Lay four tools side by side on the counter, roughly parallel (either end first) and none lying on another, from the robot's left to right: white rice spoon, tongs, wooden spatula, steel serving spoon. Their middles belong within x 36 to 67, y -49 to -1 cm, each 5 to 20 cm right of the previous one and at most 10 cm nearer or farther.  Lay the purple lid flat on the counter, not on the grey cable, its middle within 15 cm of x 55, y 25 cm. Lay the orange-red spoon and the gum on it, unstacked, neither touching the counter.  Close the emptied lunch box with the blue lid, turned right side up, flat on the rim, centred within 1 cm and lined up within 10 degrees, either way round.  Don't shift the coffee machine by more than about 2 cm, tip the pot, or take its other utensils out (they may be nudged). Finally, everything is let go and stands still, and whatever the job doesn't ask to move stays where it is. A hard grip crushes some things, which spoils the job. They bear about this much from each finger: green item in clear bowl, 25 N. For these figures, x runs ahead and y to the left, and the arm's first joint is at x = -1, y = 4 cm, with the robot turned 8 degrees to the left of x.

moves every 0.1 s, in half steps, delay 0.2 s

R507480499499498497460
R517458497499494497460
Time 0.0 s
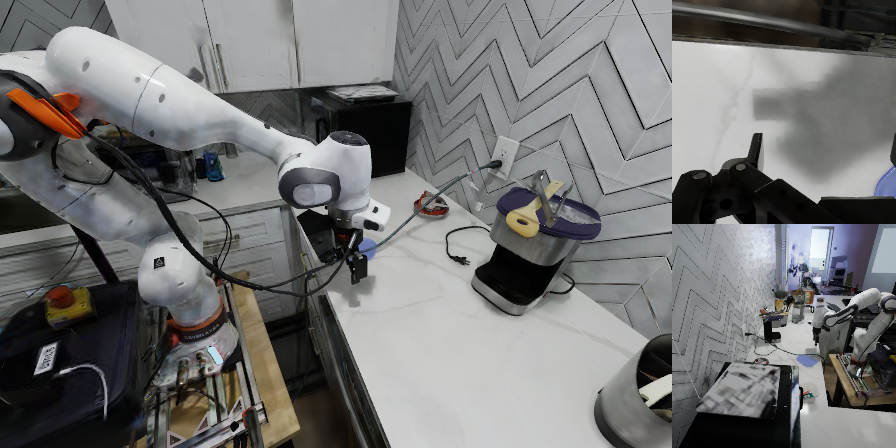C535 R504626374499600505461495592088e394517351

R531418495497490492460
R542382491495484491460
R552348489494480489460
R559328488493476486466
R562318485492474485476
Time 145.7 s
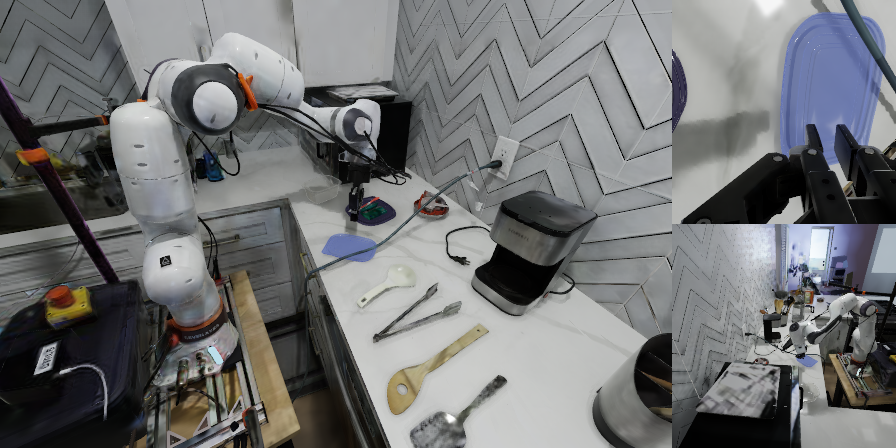C535 R513623431490593463475462411018e435521381

hold
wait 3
R505512504499504502500
R508524506499506502500
R515544511501512503500
R519562516501518503500
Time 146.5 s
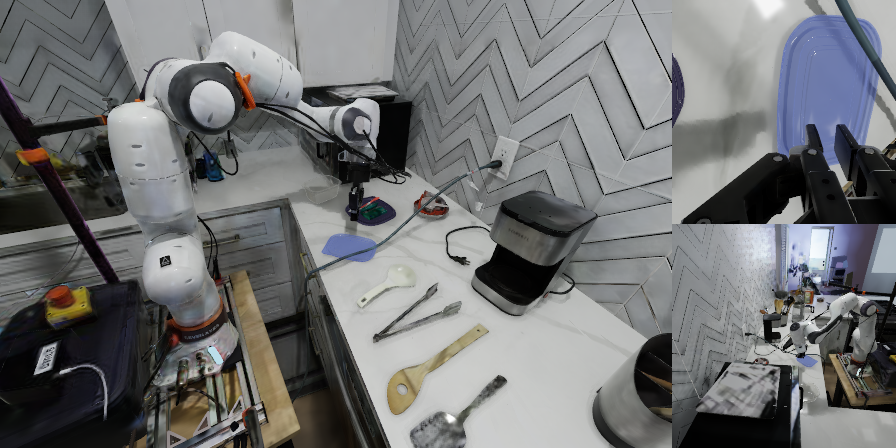C535 R513623431490593463475462411018e436521381

R517554517499516502500
R513554515499514502500
R510550516500512500500
R509536513500510500500
R508536510500508500500
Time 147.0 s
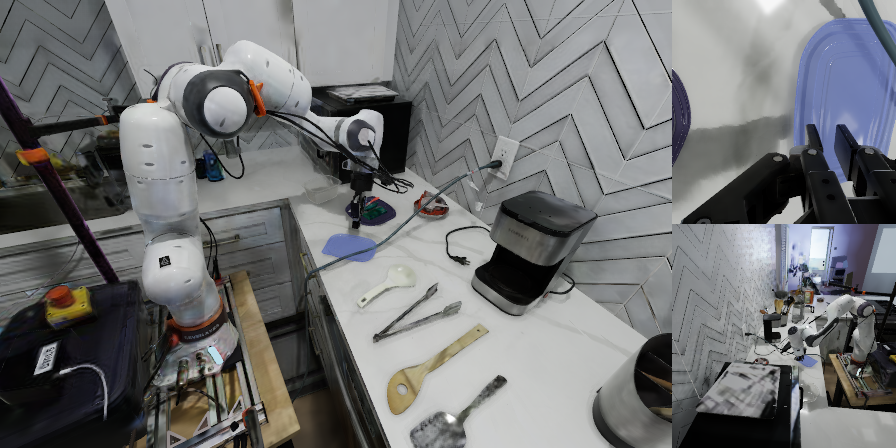C535 R514632432488593464470462412018e439523382

R507534508500506500500
R506532507498506499500
R505530504498506499500
R505528504498506499500
R505528504498506499500
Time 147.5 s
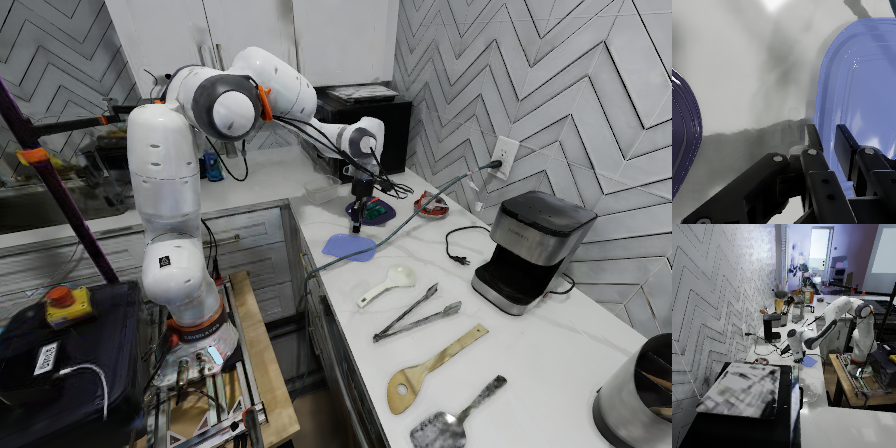C535 R515637433487593465470463412018e442524383

R505524503498506499500
R505524503498506499500
R505522503498506499500
R505518503498506499500
R506514501498506499500
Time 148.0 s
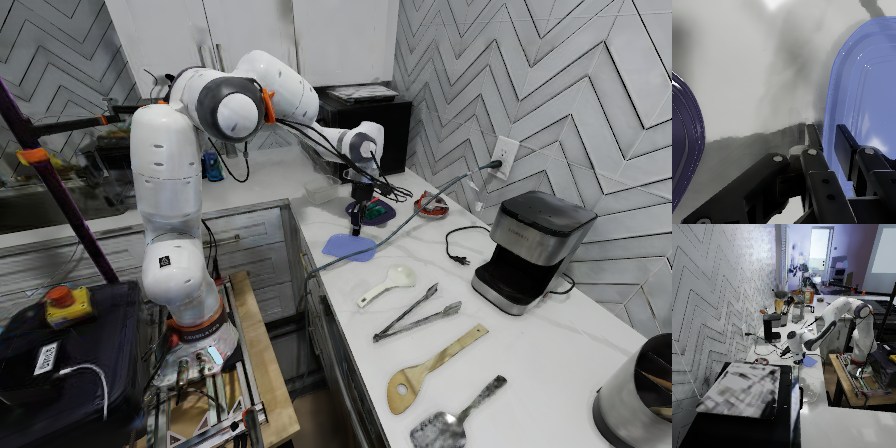C535 R515640433487593465470463412018e443525384

R506512501498506499500
R506510501498506499500
R505510503
R505510503
R505510503
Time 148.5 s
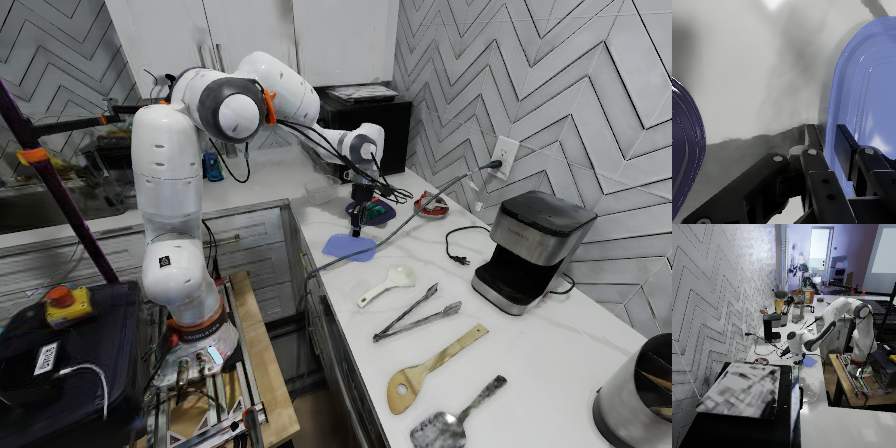C535 R515640433487593465468463413018e443525384

R504510502
R504510502
R504506502
R504502502
R504502502497500501483
R503502503497500501483
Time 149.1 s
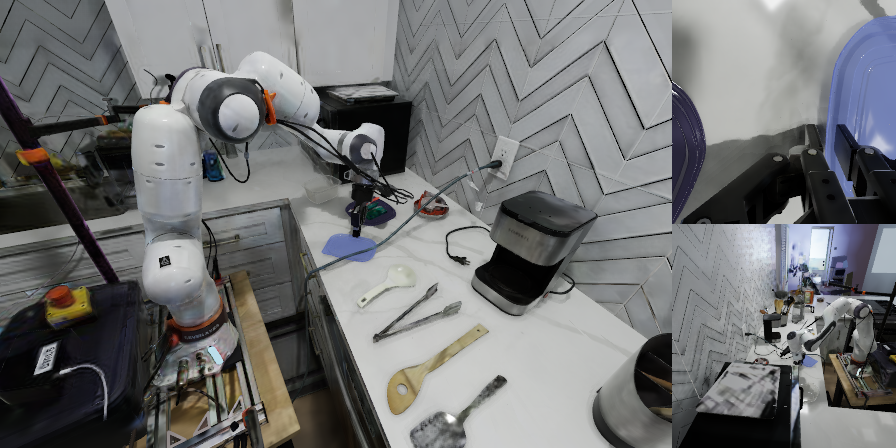C535 R515640433487593465467463413018e443525384

R503502503497500501486
R502502505499500502495
R502502505
R502502505
R500502504
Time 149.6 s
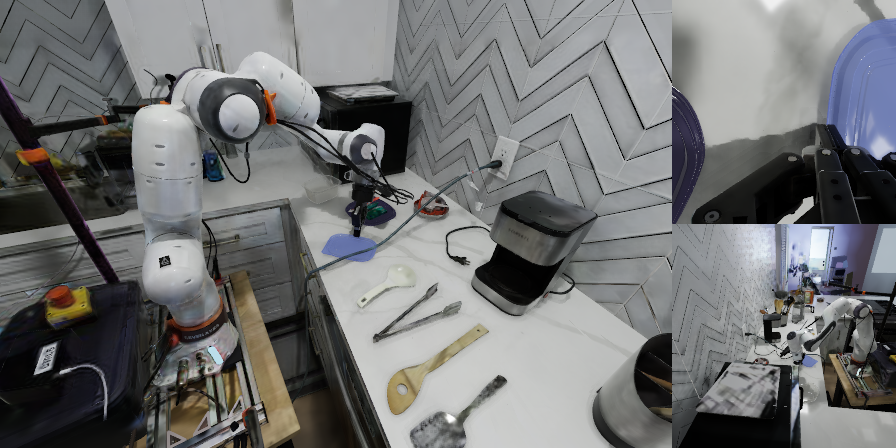C535 R515640432487593465467463413003e444525384

R500502504
R498502504
R498502504
R498502504
R498502504
R498500504
R498500504
R498500504
R498502504
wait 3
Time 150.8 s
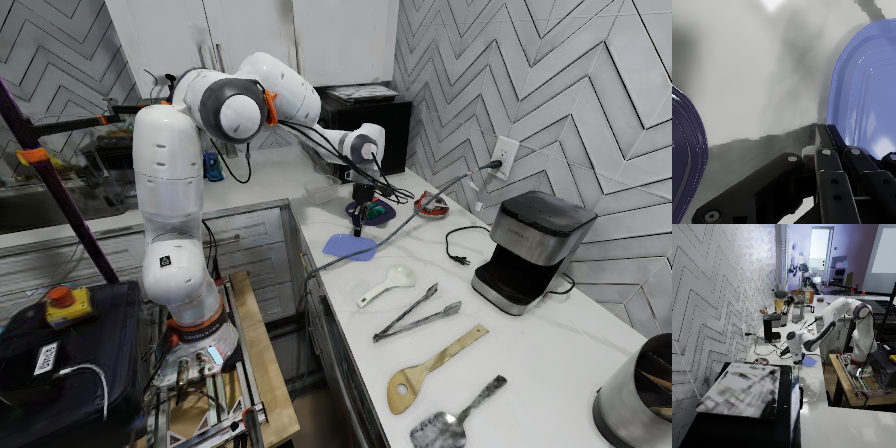C535 R516640433487593465467462413003e444525384

hold
R493496510
R491490520
R481490540
R473490554
R467478562
R465466565
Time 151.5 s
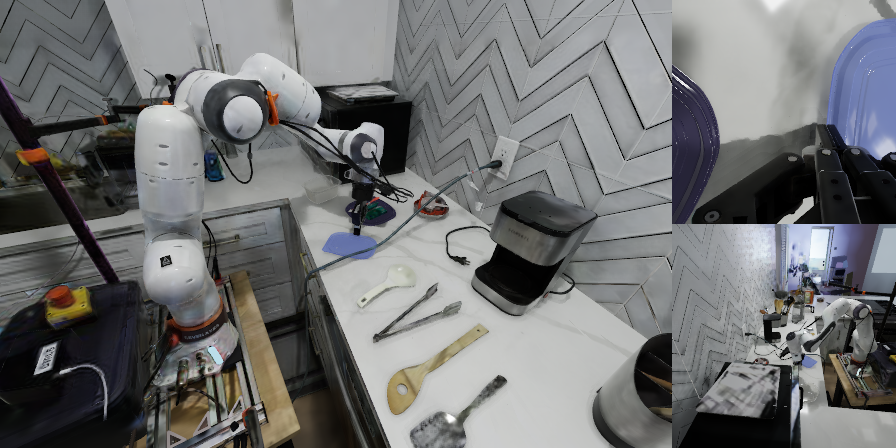C535 R515640436488593465468463413003e444526386

R468432556
R474400545
R477374540501510503498
R476360537503516503498
R471368539504542506498
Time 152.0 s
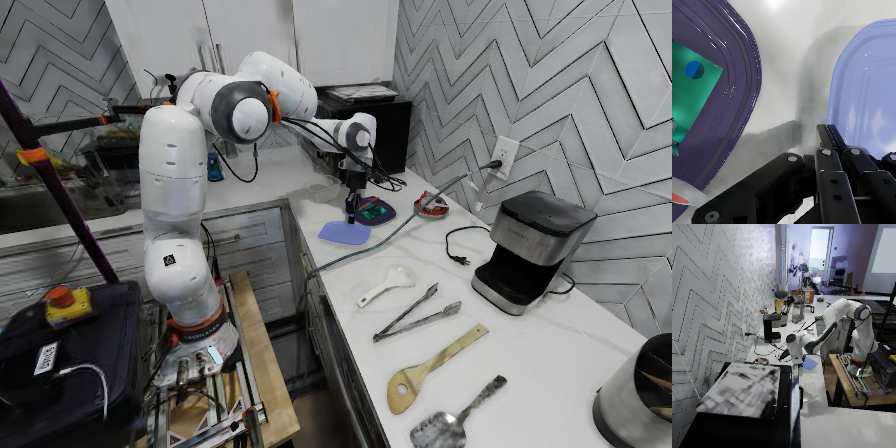C535 R511632447488592463468461414003e444527388

R468382545503564508498
R470404546502582510498
R474424547501588512498
R479442550501592512498
R481450551501592512498
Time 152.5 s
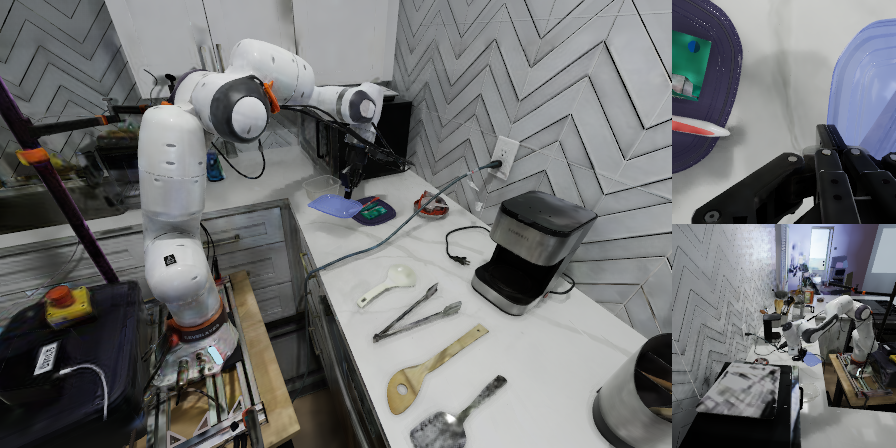C535 R507613454474592471438461432003e444527389

R477454553501592512498
R475454554503592512498
R472456555503592512498
R474458556504592511498
R473464558503594508498
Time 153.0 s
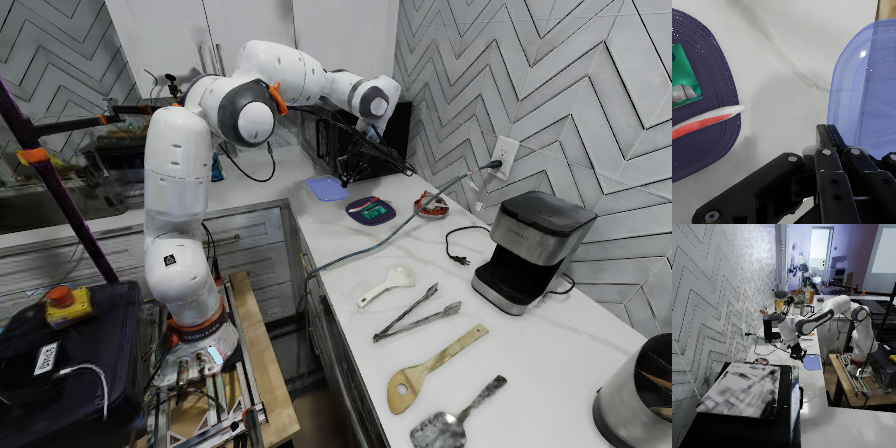C535 R504608464458590491413457478003e447528389

R469468556503594508498
R463472551501594507498
R458474547502594505498
R458476542502594505498
R455476541502592505498
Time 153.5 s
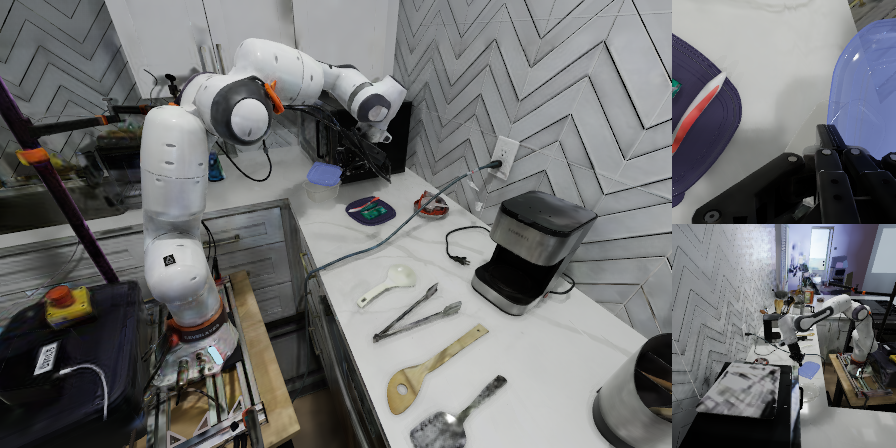C535 R503606477455588515416452525003e445527387

R455478530500582504498
R459480523501572503498
R464480512502554501498
R468482503504542502498
R474482494504526500498
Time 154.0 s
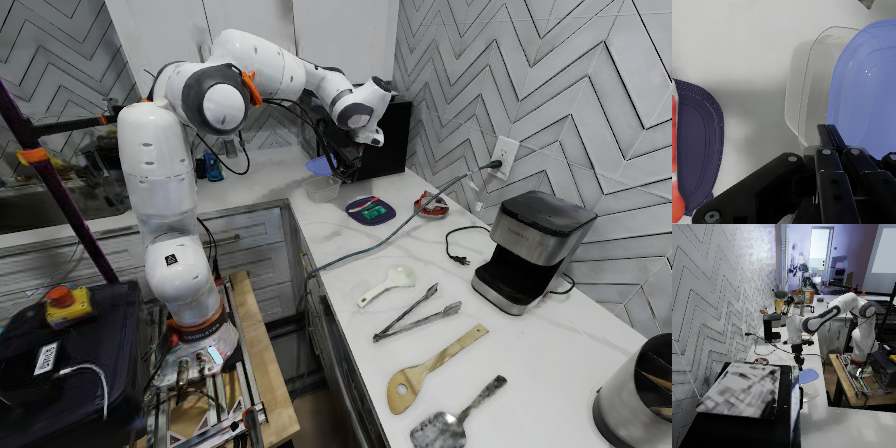C535 R499605487466587536443451566003e436522383

R480484491504516500498
R483484490504510500498
R482484492504506500498
R484484492505504498498
R484482492
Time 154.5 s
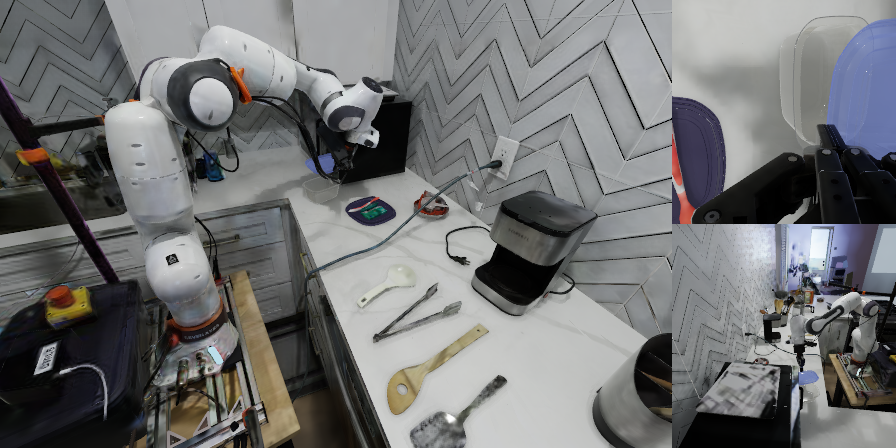C535 R498605488469587539450451571003e432520381

R485484491
R486486491
R492492494
hold
R502504501
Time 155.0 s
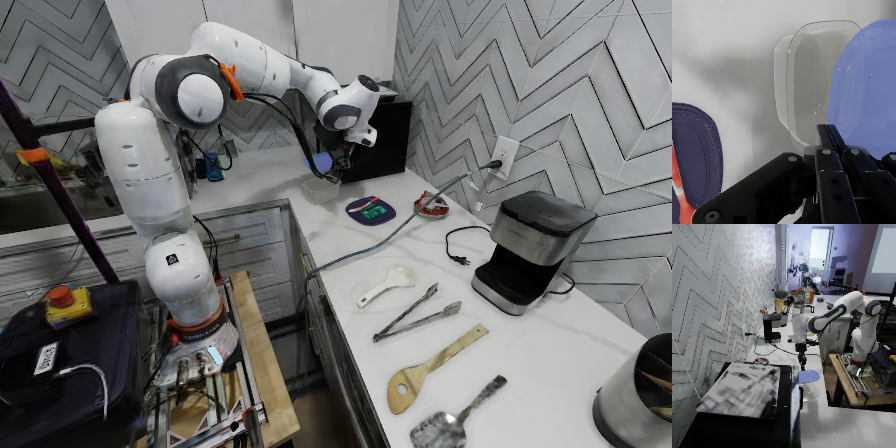C535 R496602487471586541451450571003e429519380

R505506504
R505504504
R506502505
R506502505
R506502505
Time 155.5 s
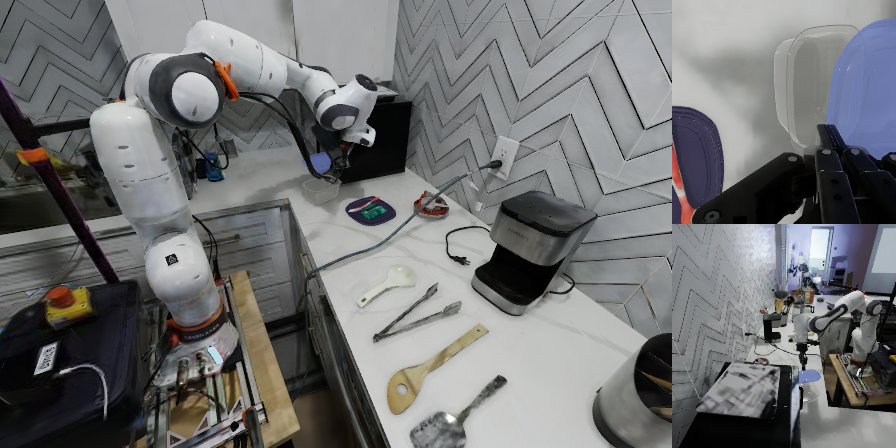C535 R495602486471587541451450571003e428518379

R504502506
R504500506
R504498506
R504496506
R503496503
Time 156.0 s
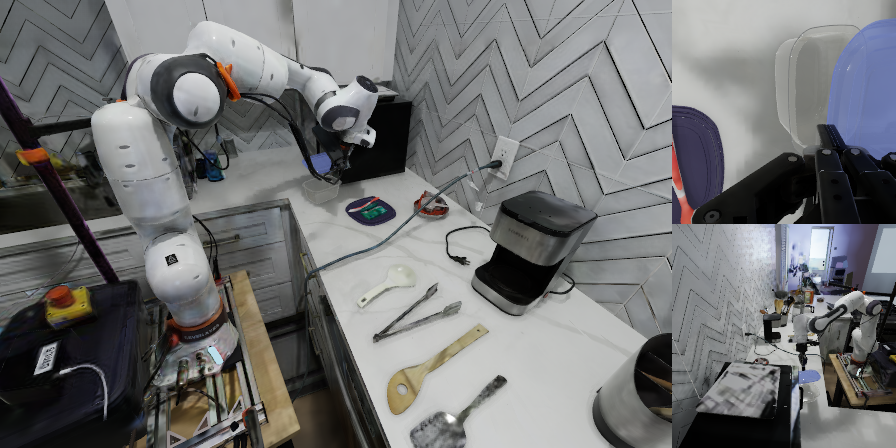C535 R495603486471586541450450571003e428518379

hold
hold
hold
hold
hold
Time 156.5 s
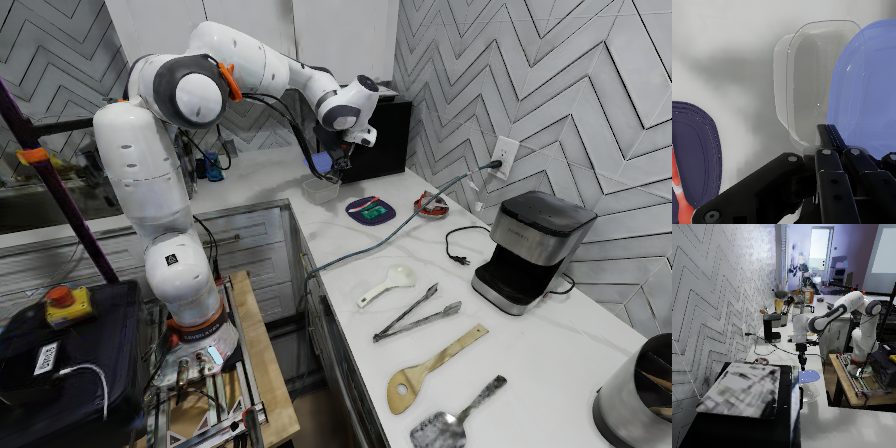C535 R496603487471586541450449570003e429519380

R498512499494500499498
R499526497491498496498
R501550498485496491498
R503570497478496485498
R504558500482498487498
R502558501485500491498
R503554497486500491498
R507548494489502490498
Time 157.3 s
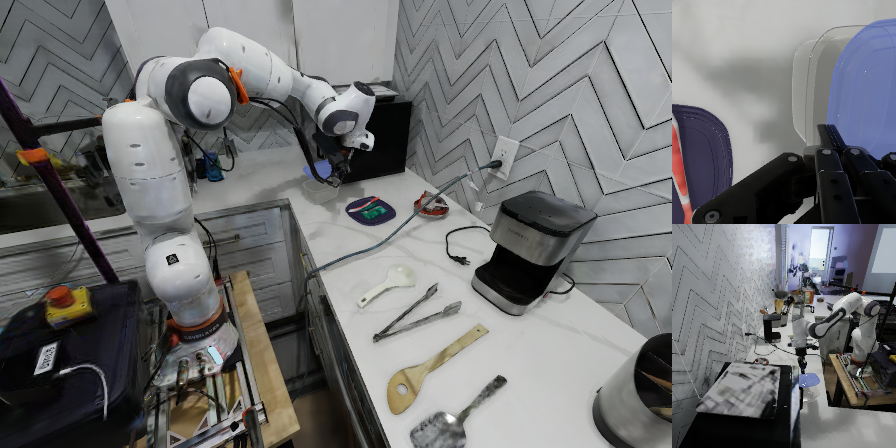C535 R495611487473590534446456572003e431520382

R505544494493502492498
R503540493494504493498
R500538491494504493498
R498532490494502493498
R498530490494502493498
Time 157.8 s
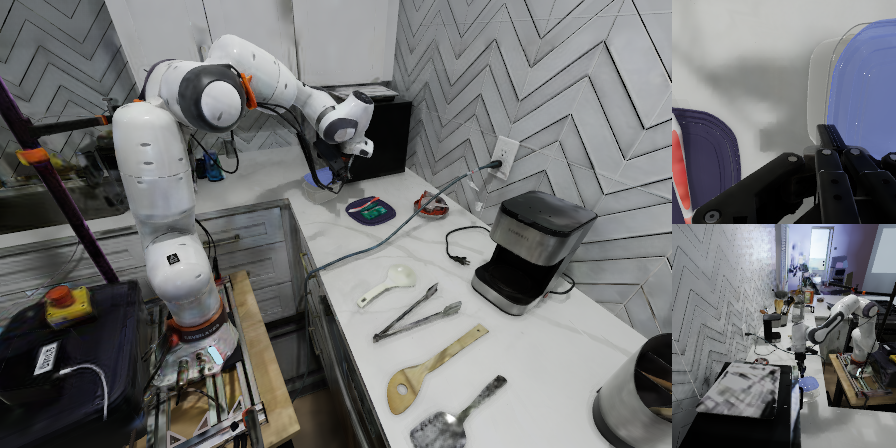C535 R496619488474591531445459573003e434521384

R498528490496502494498
R499526488496502494498
R499524488495502496498
R498522490495500496498
R500518491496500494498
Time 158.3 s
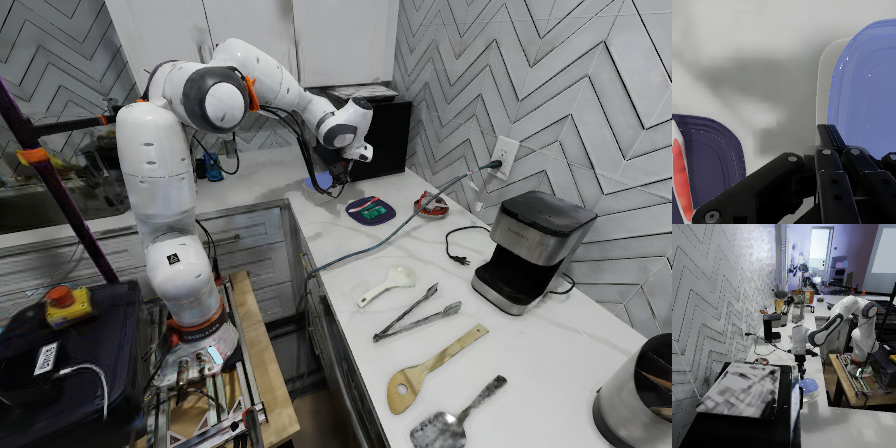C535 R496622488474592531445460573003e435522385

R500514491496500494498
R500510491496500494498
R498510490496500494498
R498508490496500494530
R498508490496500494530
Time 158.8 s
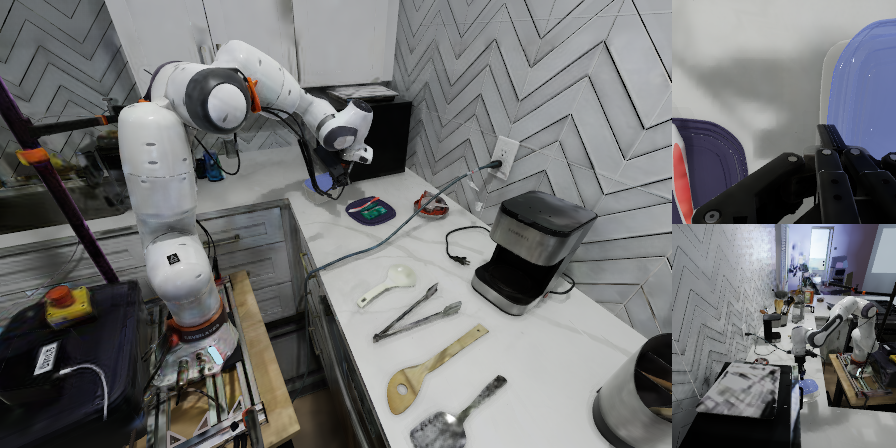C535 R496623488474592530445460574003e435522385

R498508490498500495527
R498504490497502497518
R498500490499502497510
R499496493
R498494495
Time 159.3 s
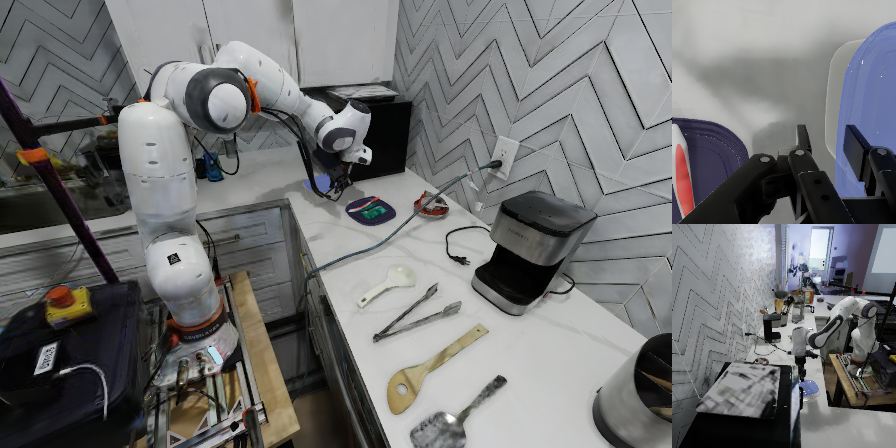C535 R496625487476593529444462573032e435522385

R498494495
R499496497
hold
hold
hold
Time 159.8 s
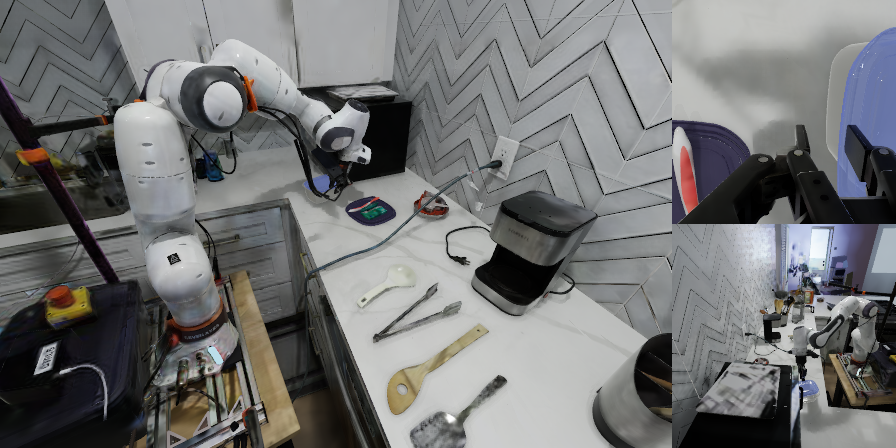C535 R496624486477593529444463574032e434521385

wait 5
R502506501
R504510502
R508510497
R512510492
R511508494
R512508492
R513506491
R513506491
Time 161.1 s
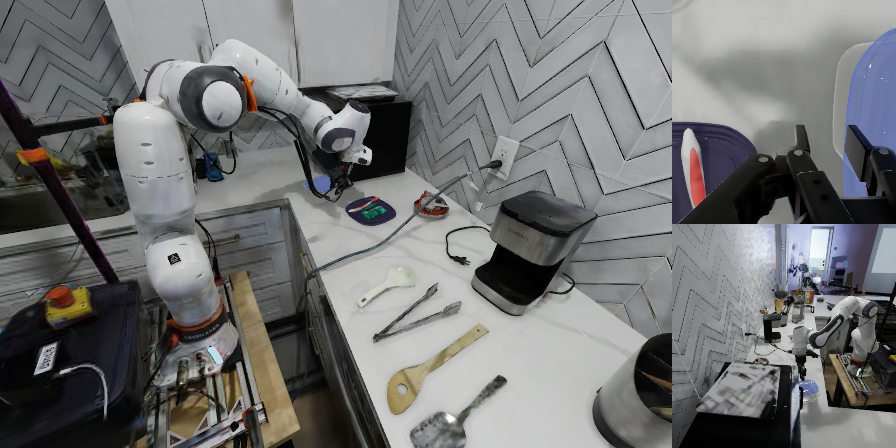C535 R497625485477593529445463575032e434521384

R513506491
R510504493
R507504494
R503504497
R503504497
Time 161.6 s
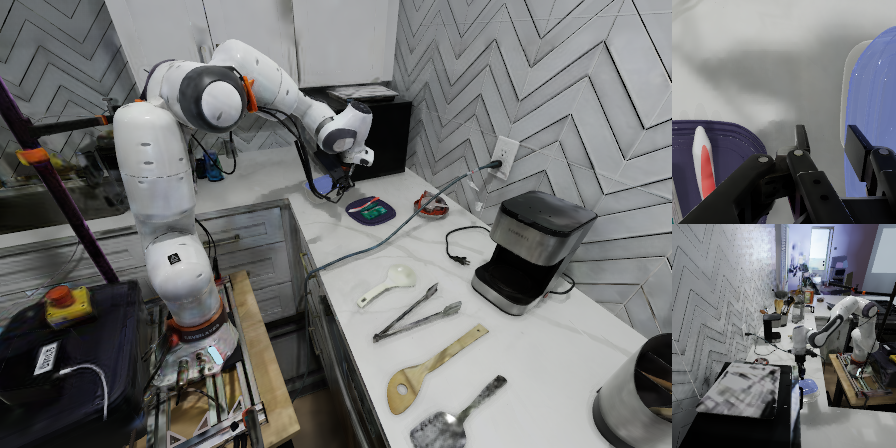C535 R498625484478593529446463576032e434521384

R503504497
R503504497
R503504497
hold
hold
R496500505
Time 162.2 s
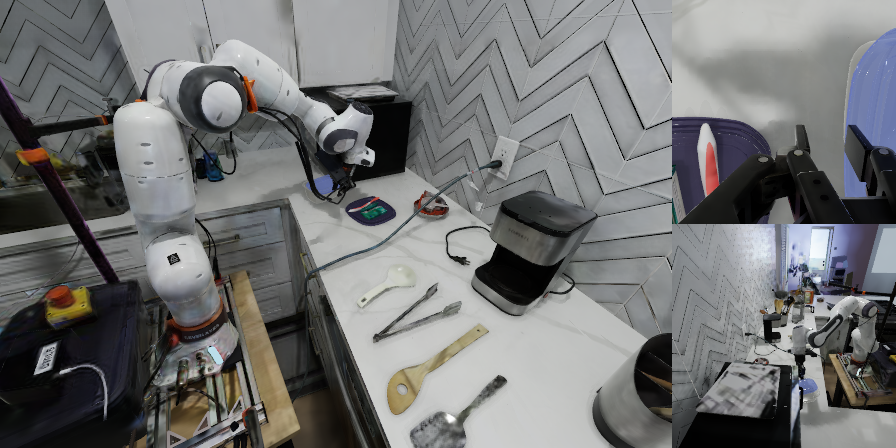C535 R499625483478593529444463574032e434521384

R495498506
R497498505
R498498504
hold
hold
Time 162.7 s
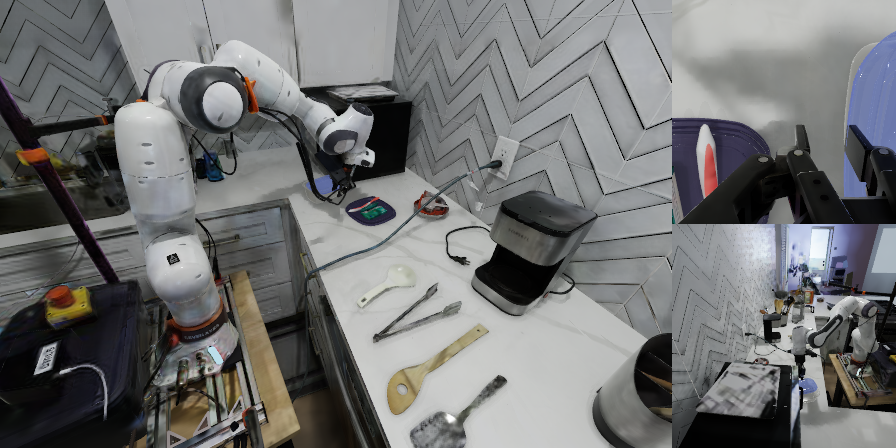C535 R499626483477593529444463574032e435521384

hold
hold
R501494503506500505512
R498492504513500510512
R498490504522498519509
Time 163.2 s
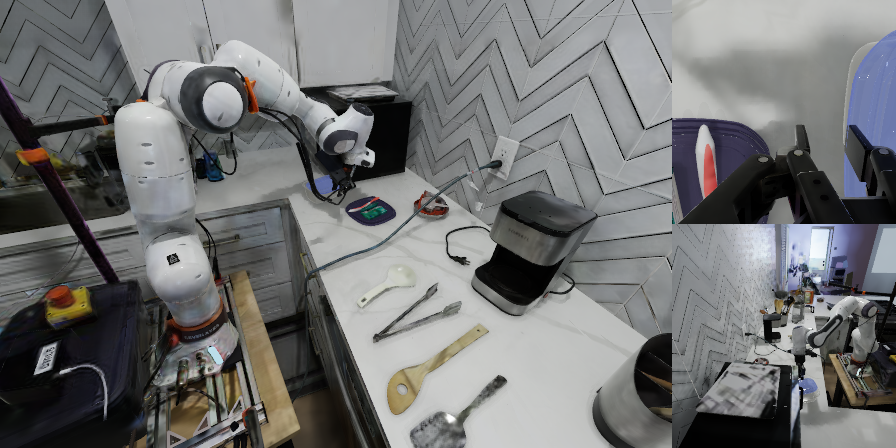C535 R499626484477593530444462574033e435522384

R498492504530498525500
R498496504535496529500
R497502505538496531500
R497504507538496531500
R498504510540496532500
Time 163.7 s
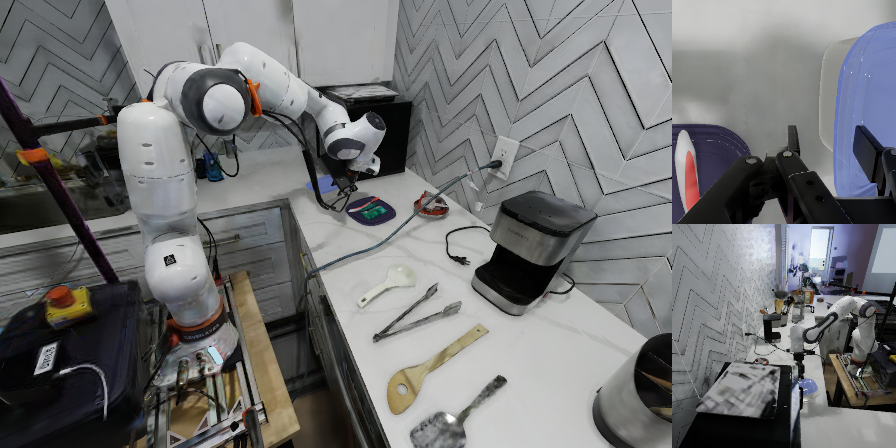C535 R498624485465582545451443566044e438522383

R497502512540496532500
R498500514541496530500
R496500518538496528500
R494502522537496526500
R495500520525496518500
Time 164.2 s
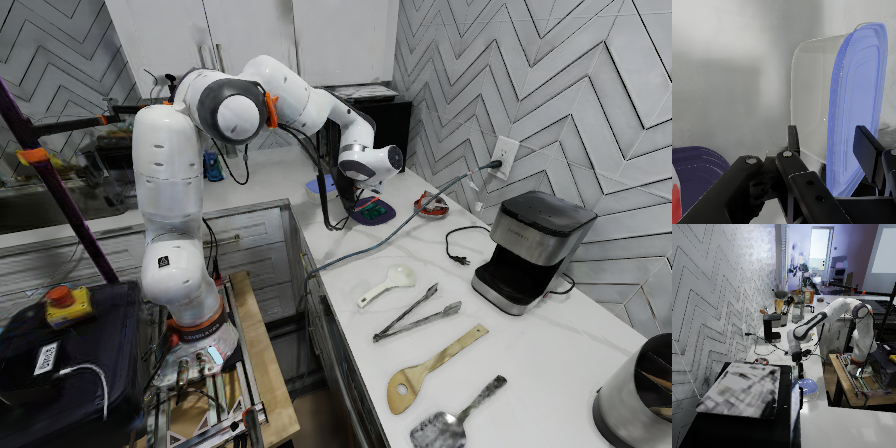C535 R497624486449556565467417545044e446526383

R493502519519496516500
R491500520515496511500
R491498515511498510500
R492498512510498507500
R494498508508498506500
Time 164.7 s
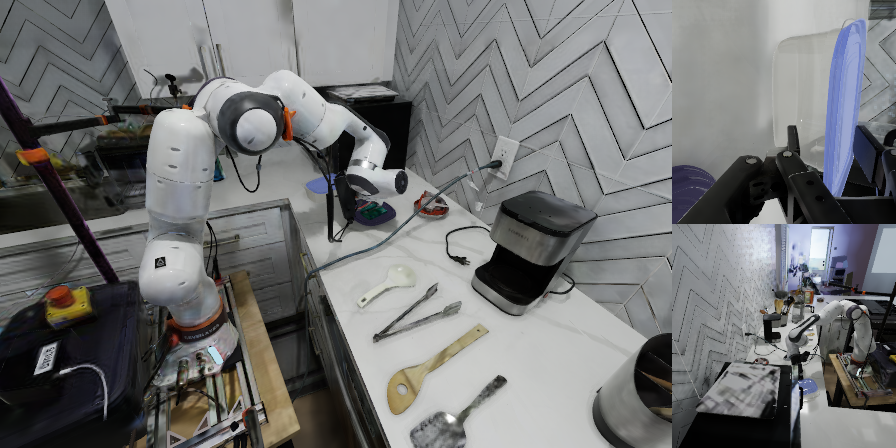C535 R496625489444542571475409533044e452530384

R496498505506498505500
R497498503505498504500
hold
hold
R499498502502498501460
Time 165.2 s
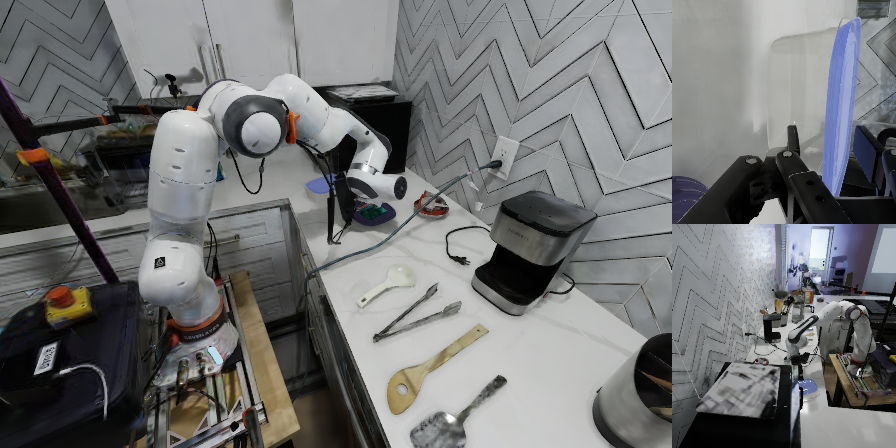C535 R495625490443538573477407530044e454531384

R499498502502498501460
R500498500500498500460
R500500500499498502469
R500500500499498502477
R499502497499498502486
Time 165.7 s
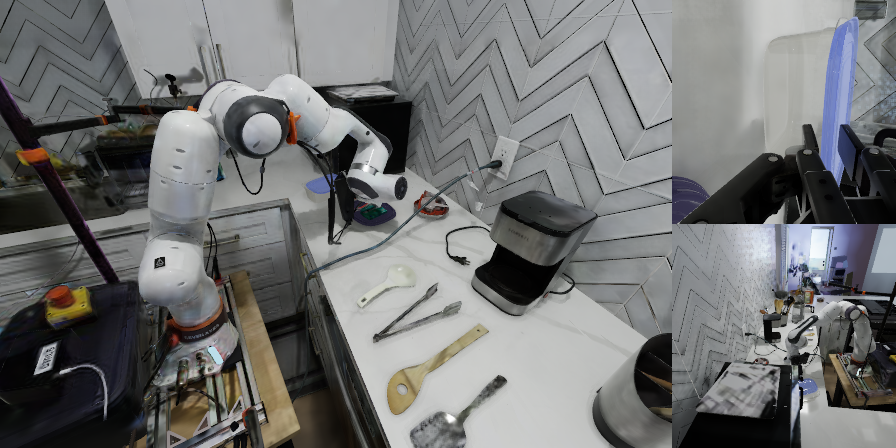C535 R495625490442537573477407529014e454531384

R499504497498500499489
R499506497498500499489
R499506497498500499489
R499506497
R499506497
R499506497
R499506497
R499506497
R499506497
R499506497
R499506497
R499506497
R499506497
R499506497
R499504497
R500484496
R499464493
R498424490494502504490
R499384488492504507490
R499358488478518538490
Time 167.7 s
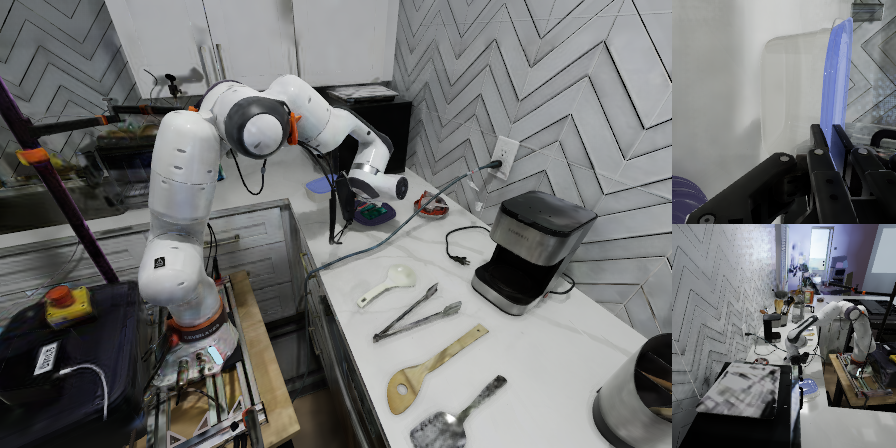C535 R495624490441537572477407530011e453530383

R497348488463530565490
R497366488451538587490
R497384492446542598490
R497402497443544604490
R497412501443544608490
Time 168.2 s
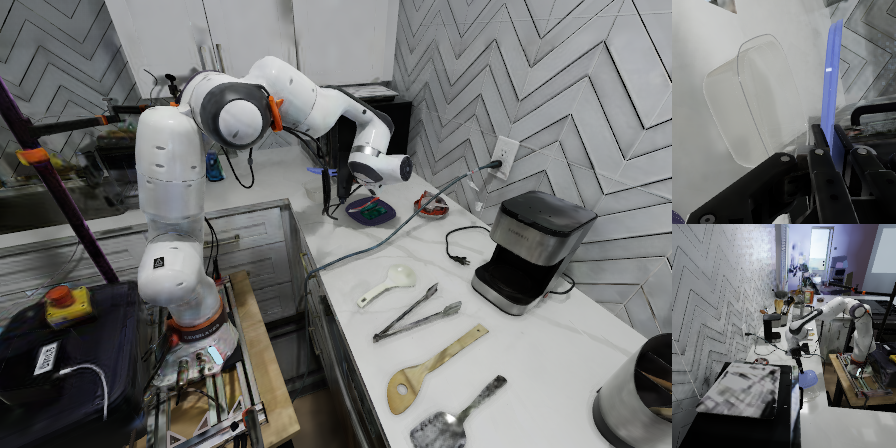C535 R496606488442536573517418554010e447526381

R498420504442542610490
R498426504440540611490
R498432504440538611490
R497434505438536610490
R497438505438534610490
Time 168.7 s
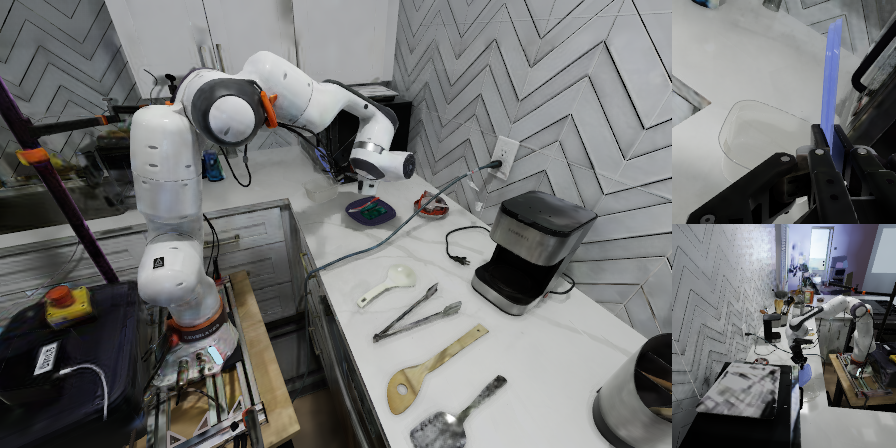C535 R496600487441529575572476565010e446525379

R497444507438534610490
R496450509435532611490
R496456509435532611490
R494464513435530611490
R492472516435530611490
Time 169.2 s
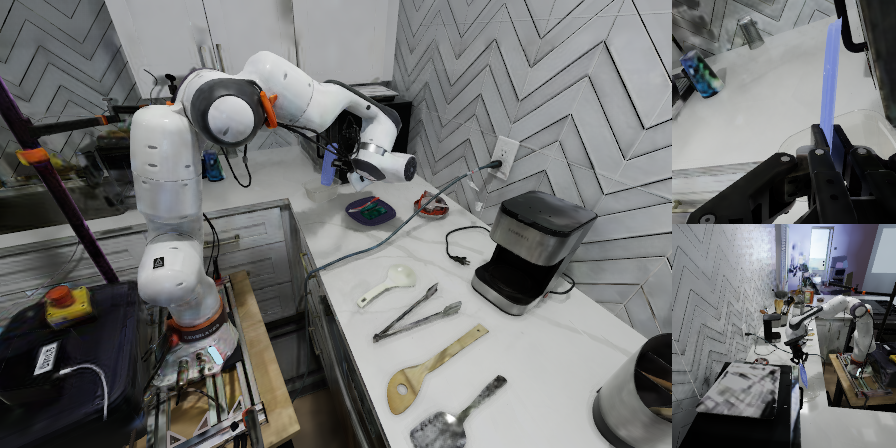C535 R496597487441525577575553540010e446525379

R491480520437528607490
R492486523440528605490
R493494521454522585490
R495502520467518566490
R498504514482512543490
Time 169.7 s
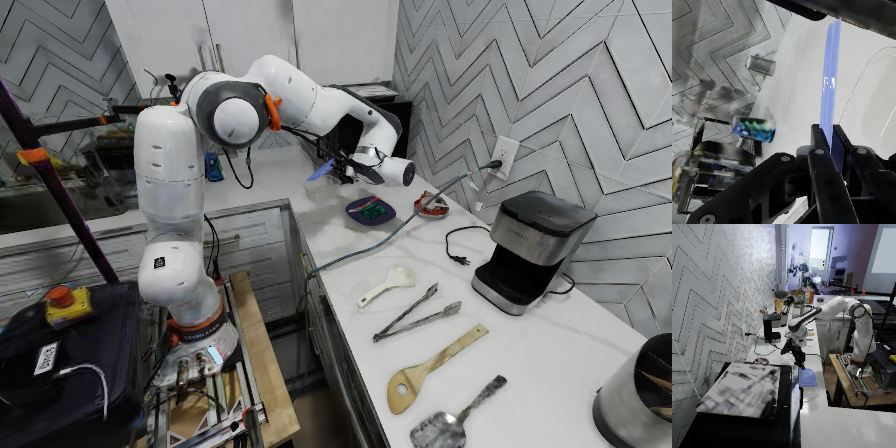C535 R495600489440523577530595494010e448526380

R500502513494508528490
R503490512501506518490
R503478512503506512490
R504468515505506509490
R502462514506504505490
